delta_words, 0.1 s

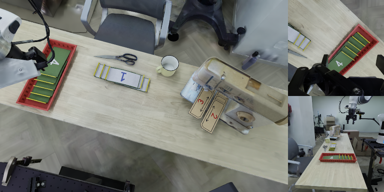R -334 530 255, -5 100 8, -91 -1 -42, 88. Camera 910, 6 94 33, 100 -6 0

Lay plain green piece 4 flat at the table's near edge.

R left 37 down 39 away 54 tipnear 1 ccw 13
